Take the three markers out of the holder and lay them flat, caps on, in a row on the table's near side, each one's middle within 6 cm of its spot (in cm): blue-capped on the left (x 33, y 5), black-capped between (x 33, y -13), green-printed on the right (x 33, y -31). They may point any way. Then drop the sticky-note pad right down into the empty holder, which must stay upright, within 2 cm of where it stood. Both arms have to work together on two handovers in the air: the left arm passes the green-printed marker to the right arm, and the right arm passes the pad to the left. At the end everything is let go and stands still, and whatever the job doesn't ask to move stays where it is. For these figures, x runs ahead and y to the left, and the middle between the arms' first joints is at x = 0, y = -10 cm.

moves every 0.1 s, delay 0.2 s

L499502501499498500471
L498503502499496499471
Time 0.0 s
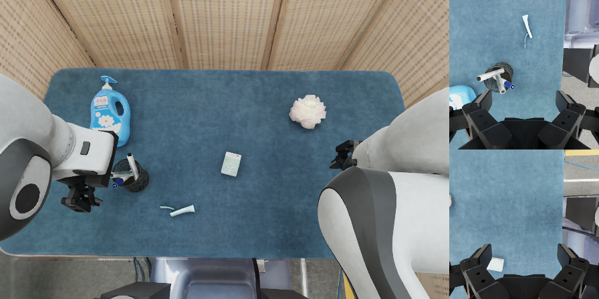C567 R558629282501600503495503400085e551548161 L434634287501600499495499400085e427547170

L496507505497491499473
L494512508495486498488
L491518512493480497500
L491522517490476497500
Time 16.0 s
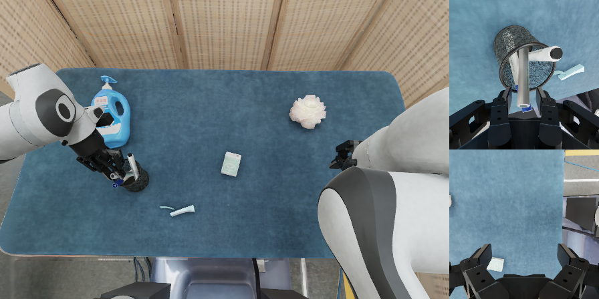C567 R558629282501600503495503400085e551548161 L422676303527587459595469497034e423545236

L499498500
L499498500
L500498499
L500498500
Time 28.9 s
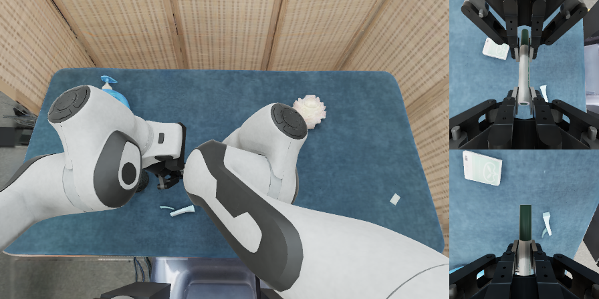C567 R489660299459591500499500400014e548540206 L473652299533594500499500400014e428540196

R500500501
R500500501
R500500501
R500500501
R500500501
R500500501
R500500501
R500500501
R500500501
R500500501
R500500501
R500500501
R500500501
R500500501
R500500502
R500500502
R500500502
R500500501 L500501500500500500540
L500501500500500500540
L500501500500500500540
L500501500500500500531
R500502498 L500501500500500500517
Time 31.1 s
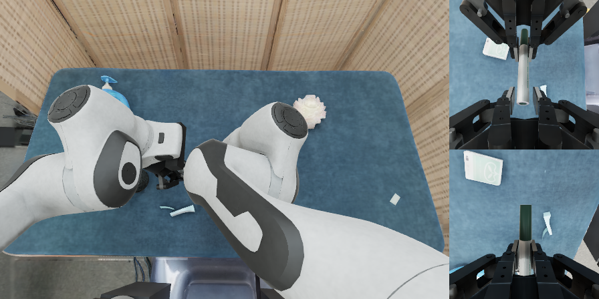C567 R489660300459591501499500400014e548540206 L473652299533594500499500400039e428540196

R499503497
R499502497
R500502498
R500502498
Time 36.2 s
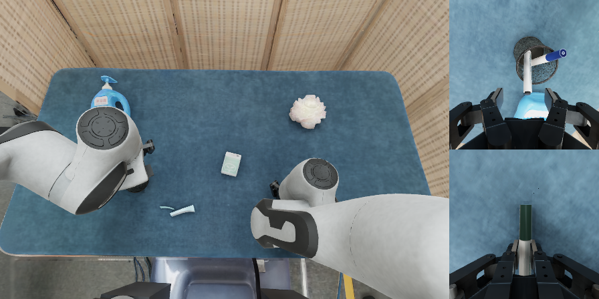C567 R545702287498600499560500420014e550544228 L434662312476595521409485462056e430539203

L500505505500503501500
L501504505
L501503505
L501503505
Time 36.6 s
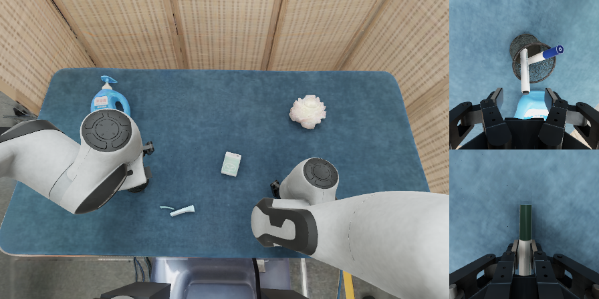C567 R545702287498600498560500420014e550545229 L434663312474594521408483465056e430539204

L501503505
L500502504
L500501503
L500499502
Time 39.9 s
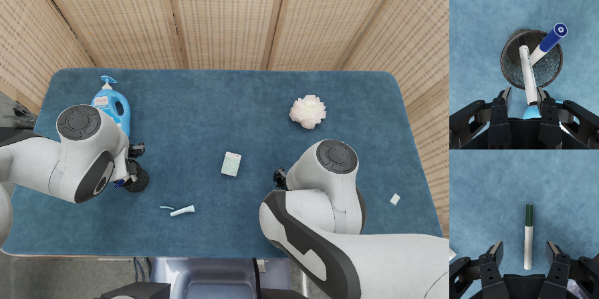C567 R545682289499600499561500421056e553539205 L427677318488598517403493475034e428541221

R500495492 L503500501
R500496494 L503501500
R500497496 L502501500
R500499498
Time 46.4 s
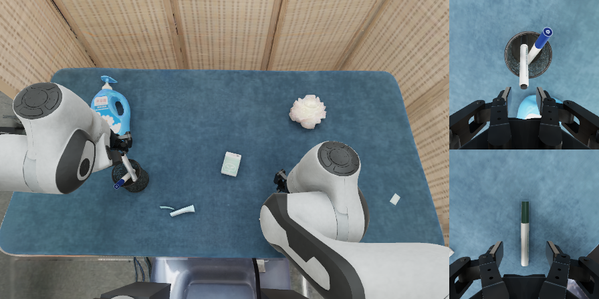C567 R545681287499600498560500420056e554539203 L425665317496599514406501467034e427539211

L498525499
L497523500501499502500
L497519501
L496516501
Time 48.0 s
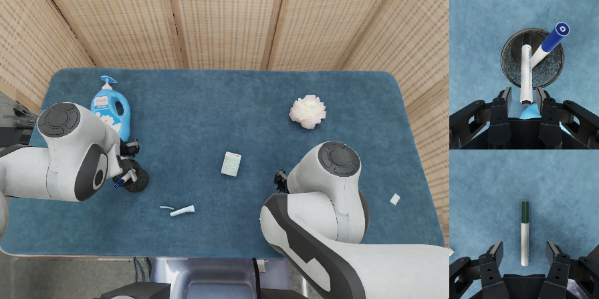C567 R545681287499600499560500420056e554539202 L425677318495599516406501466034e427541222

L499501500
hold
hold
hold
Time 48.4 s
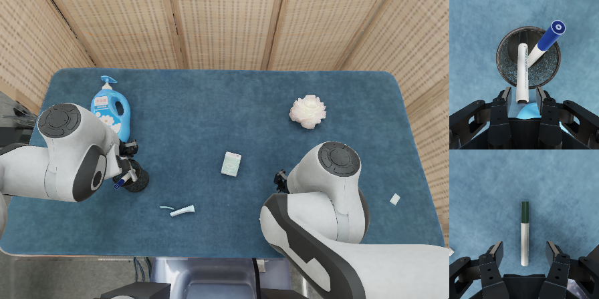C567 R545681287499600499560500420056e554539202 L424678318494599516406500466034e427541222

hold
hold
hold
hold
hold
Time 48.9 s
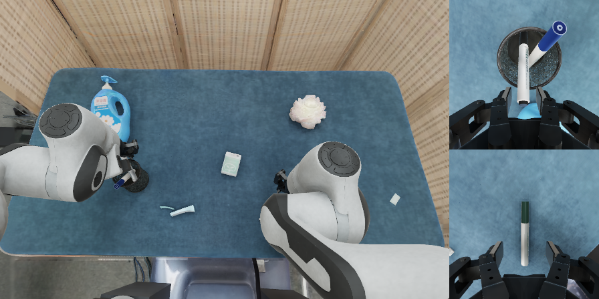C567 R545681287499600499560500420056e554539202 L424678318494599516406500466034e427541222

L500500500500500500466
L500500500500500500466
L501500500500500500467
L500500500500500500483
L500500500500500500487
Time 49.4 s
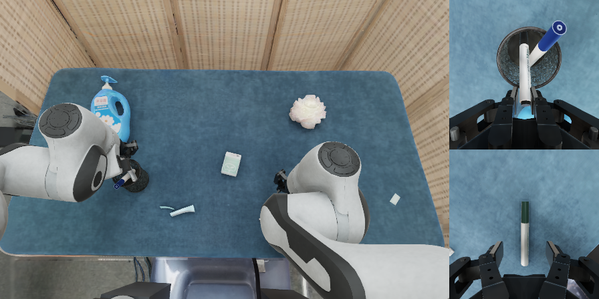C567 R545681287499600499560500420056e554539202 L424678318494599516406500466014e427541222

L500500500500500500487
L500500500500500500487
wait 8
L500497500
L500495501
L498486504
L497478506
L495463509
L493451510
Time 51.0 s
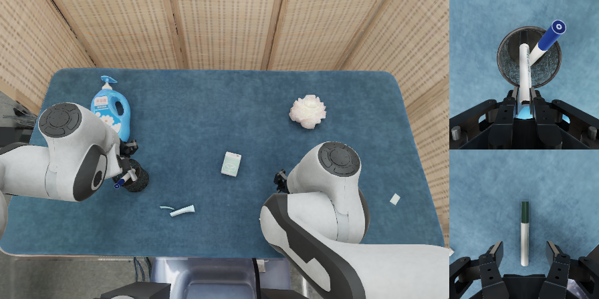C567 R545681287499600499560500420056e554539202 L424676320494598517406500466014e427541221

L492439511
L491432511
L494431508498502498490
L497433506497502497490
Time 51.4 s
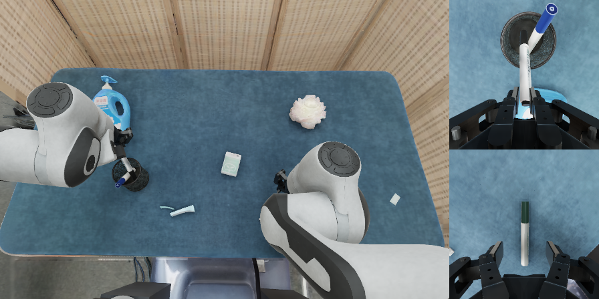C567 R545681287499600499560500420056e554539202 L422664325492598517406499465014e427540217

L511442498494502495490
L525450492490502493490
L540467484487502491490
L552480480485502490490
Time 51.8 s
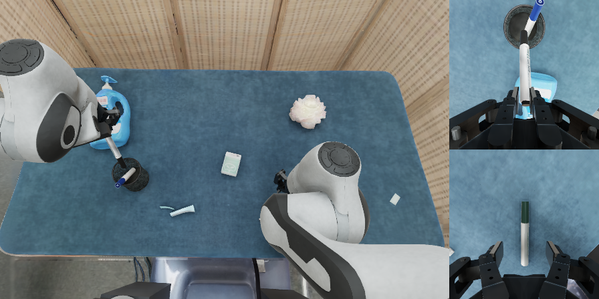C567 R545681287499600499560500420056e554539202 L421646327493599511407497464014e427539210

L554490479485502490490
L553502479485501490490
L551511480485500491490
L549518482485500491490
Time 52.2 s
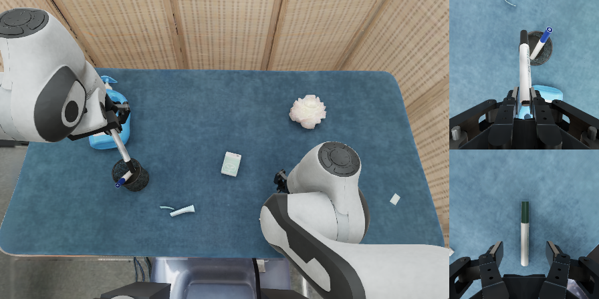C567 R545681287499600499560500420056e554539202 L434643321499600499406498465014e428539211

L548525484485500491490
L547529486485500491490
L546531486486499491490
L537523490489499493490
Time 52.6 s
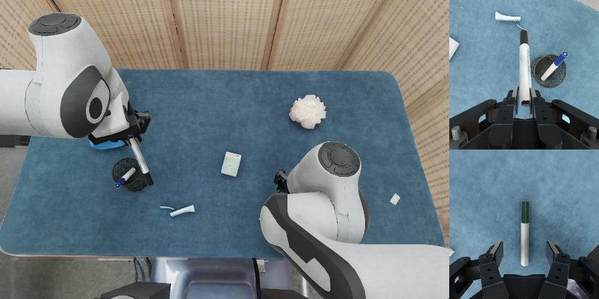C567 R545681287499600499560500420056e554539202 L445651317504599486406499465014e429540216

L537522489489499493490
L538521488488499493490
L542524486487499492490
L536518489489500493490
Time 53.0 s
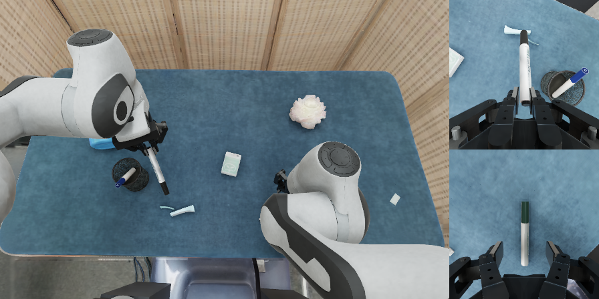C567 R545681287499600499560500420056e554539202 L453660313507597477407498464014e432541224

L538521489489500493490
L540522488488499492490
L543525486487499492490
L537519489489499493490
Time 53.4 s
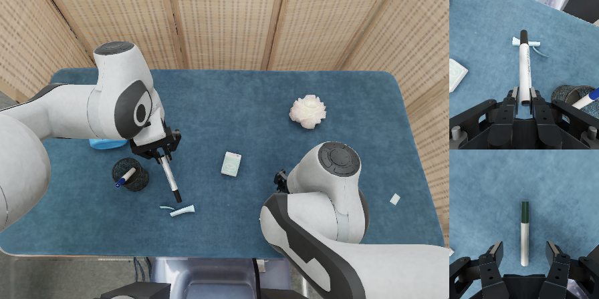C567 R545681287499600499560500420056e554539202 L460667311510595470407498464014e433543230

L538521489489500493490
L540521489488499493490
L543524487487499492490
L537518490489499493490
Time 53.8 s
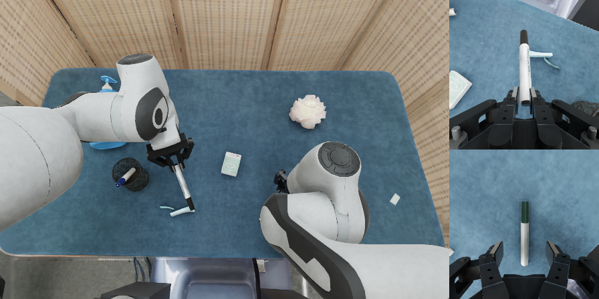C567 R545681287499600499560500420056e554539202 L468675307513591462407498464014e436547238

L538520490489499493490
L539521489488499493490
L543523487487499492490
L537518490489499493490
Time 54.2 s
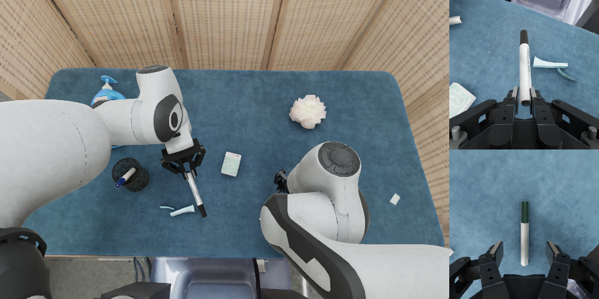C567 R545681287499600499560500420056e554539202 L477685303517586452407498463014e439552247

L536519491490500493490
L533518493490499493490
L532516493491499493490
L528512494492499494490
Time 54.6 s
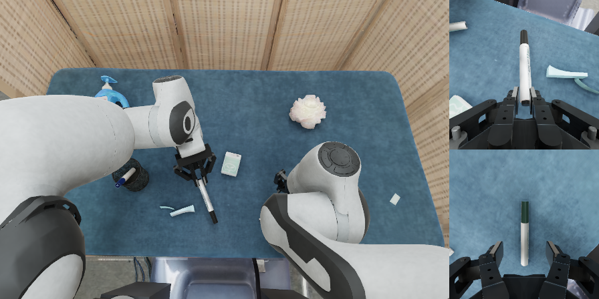C567 R545681287499600499560500420056e554539202 L484692301519582446407498463014e442556253

L524510496493500495490
L521507497494500495490
L519505498495500495490
L518503498496499495490
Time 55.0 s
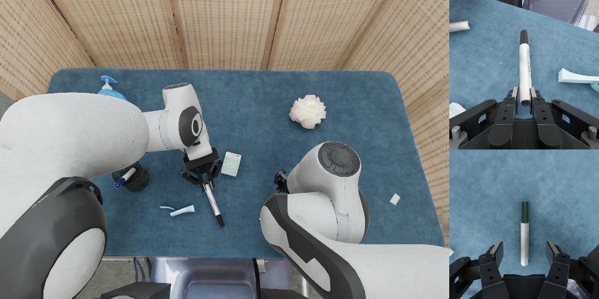C567 R545681287499600499560500420056e554539202 L488698299521579442407497463014e443561259

L517502498496499495490
L515502498497499495490
L514503499498500495490
L513505499498500496490
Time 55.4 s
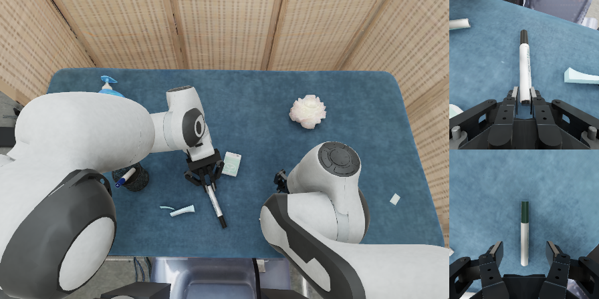C567 R545681287499600499560500420056e554539202 L489700299521577441407497463014e444563261

L513504499498500496490
L512504499498500496490
L512503499499500496490
L511502499499500496490
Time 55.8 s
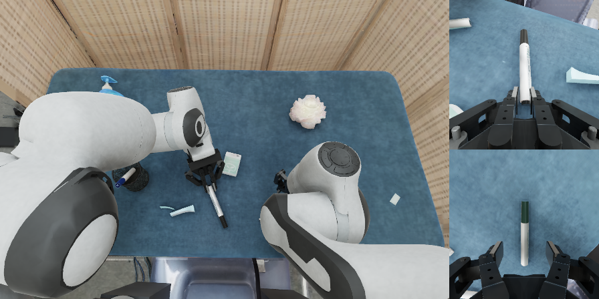C567 R545681287499600499560500420056e554539202 L490701299522577440407497462014e444564261

L511501499499500496490
L511501499499500496490
L510500499499501496490
L507499500500501497490
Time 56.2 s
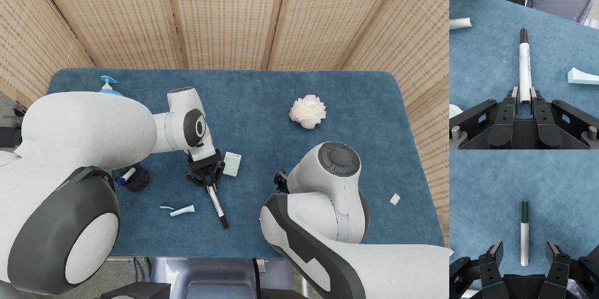C567 R545681287499600499560500420056e554539202 L491701298523576440408498462014e445564262

L503498501
L499498501
L497497501
L497497501
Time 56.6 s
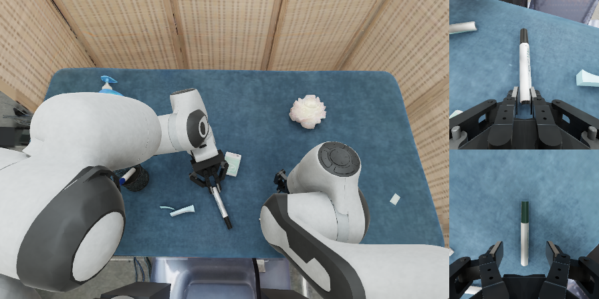C567 R545681287499600499560500420056e554539202 L493702298524576439407500463014e445565262

L497497501
L498497500
L499498499
L500498498
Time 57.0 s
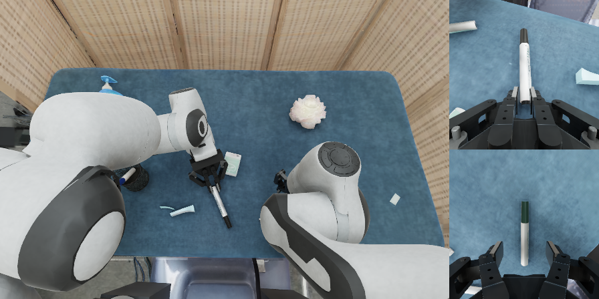C567 R545681287499600499560500420056e554539202 L493702299525576440407500463014e445565262

L500498498
L500498498
L499498498
L499498499
L499498499
L499498499
L499498500
L499498500
L499498500
L499498500
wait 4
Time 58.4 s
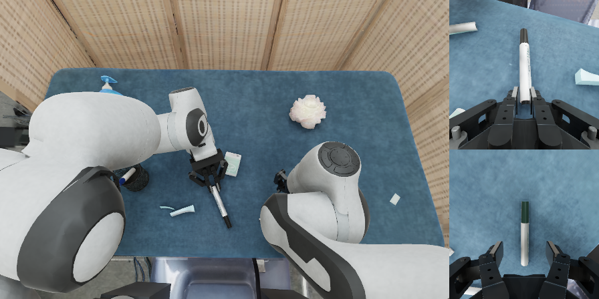C567 R545681287499600499560500420056e554539202 L493701299525576440407500463014e445565262

hold
L499501499500500500540
L499501499500500500540
L499501499500500500540
L499501499500500500531
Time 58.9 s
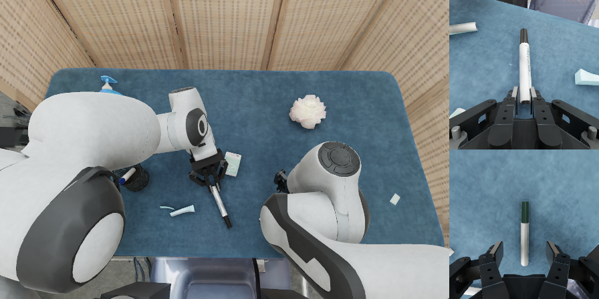C567 R545681287499600499560500420056e554539202 L493701299525576439407500463032e445565262

L499500499500500500517
hold
hold
hold
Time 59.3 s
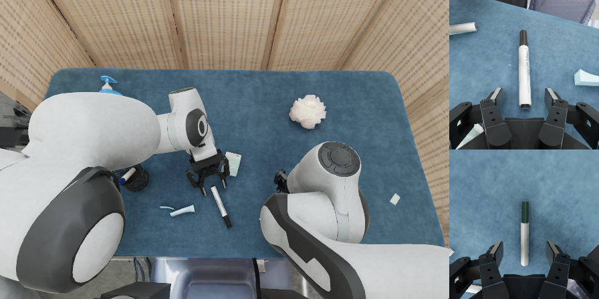C567 R545681287499600499560500420056e554539202 L493701298524576439407500463056e445565262

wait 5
L500496501
L500492502
L496481504
L492471504
R495501500 L484463504502501500500
R491501500500501500500 L476458504503501501500
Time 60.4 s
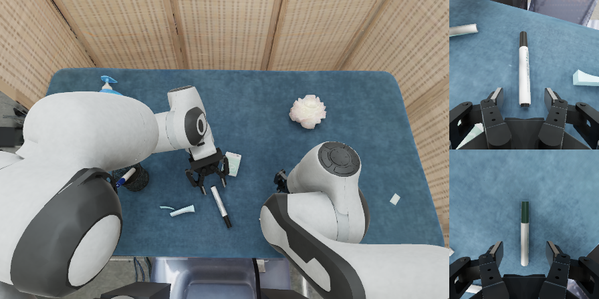C567 R545681287499600499560500420056e554539202 L492698299525576440407501463056e444563260

R489501500 L474462502504502501500
R479502499500502500500 L468465499505502501500
R469503499500504500500 L465468497505503501500
R462504498500505500500 L462470496505503501500
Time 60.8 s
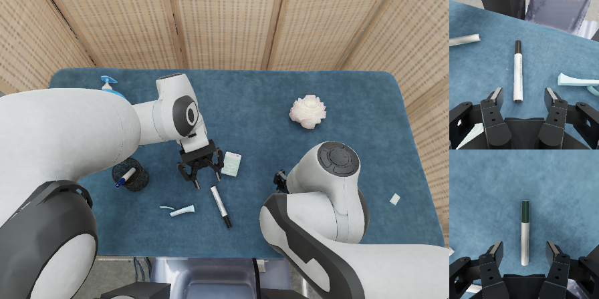C567 R545681287499600499561500420056e553539202 L486686301525578442407502463056e441557254

R453505498500506500500 L460469496506504501500
R447506498500507501500 L460468496506504501500
R444507499500508501500 L460467496506504501500
R443508499501508501500 L460468496506504501500
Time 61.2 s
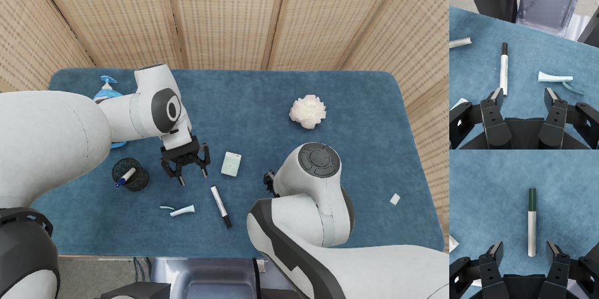C567 R533681286500600498557499418056e551539204 L474676301523582447406504465056e436550244

R443508500501508501500 L459470496507504501500
R444509500501508501500 L459472497507504500500
R443509500501508502500 L457477496507504500500
R443509500501508502500 L455481496507504501500
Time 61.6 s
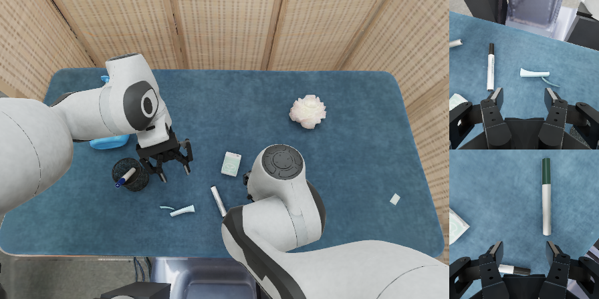C567 R518682285501600499553498415056e548540207 L462668301521585452405506469056e433545234

R443509500501508502500 L455485496507504501500
R443508499501508502500 L453490497507504501500
R442508499501508501500 L452495498508505501500
R443508499501508501500 L451499499509505501500
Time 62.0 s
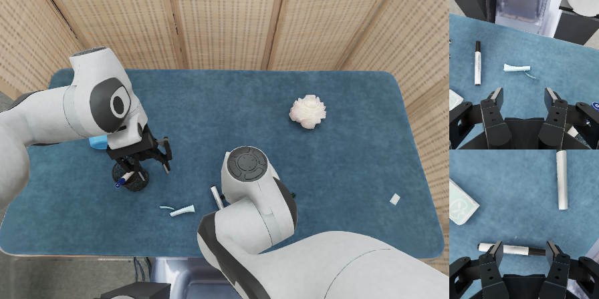C567 R503684285500600499547499412056e544541212 L448663300520588457404508472056e430542227

R446508500501507501500 L453502501509504501500
R451508500501506500500 L457502501509504502500
R458508501501505500500 L463502501508503502500
R465507501501504500500 L470501502507503502500
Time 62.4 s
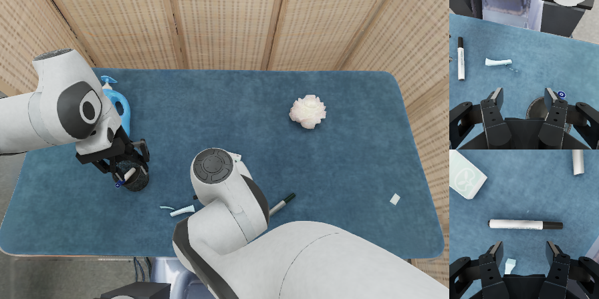C567 R490685284500600498543499409056e540542217 L436663300518591462404509475056e428541222

R475505500501503500500 L479501502505503501500
R479504500501503499500 L483501503505503501500
R482503499502503499500 L484501504504503501500
R482502498502503499500 L485501504504502502500
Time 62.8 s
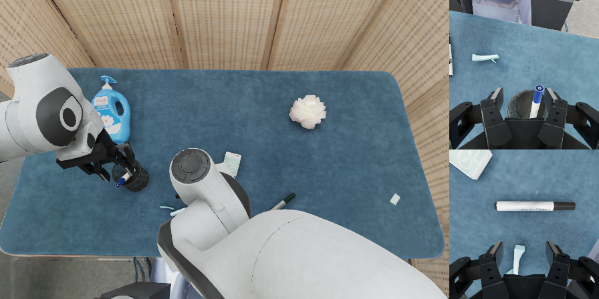C567 R483686285499600498540499408056e538544221 L428663299518592466403510478056e426540220

R482501497 L485501504504502502500
R483501497 L486500504504502502500
R484501498 L486500503504502501500
R484502498 L486500503504502501500
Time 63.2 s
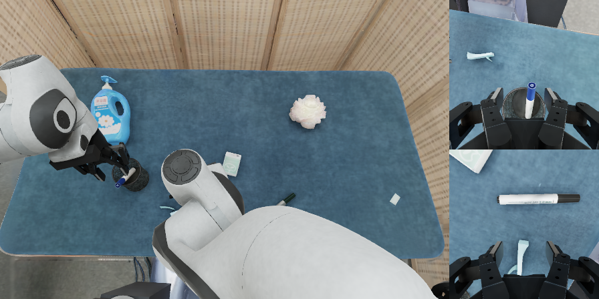C567 R479686285500600499538499408056e536544223 L425664300517593468403510479056e426540219

R487502498501502499500 L488500503503502501500
R489502498 L491500503503501501500
R492501497 L494500503
R494501497 L495500504
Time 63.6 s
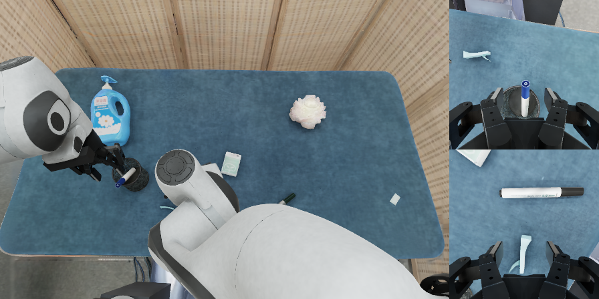C567 R477687285499600499538499407056e535545223 L423664300517594469403511480056e426540218

R494500497 L496500503
R494500497 L496500504
R495500497 L496500503
R496500498 L497500502
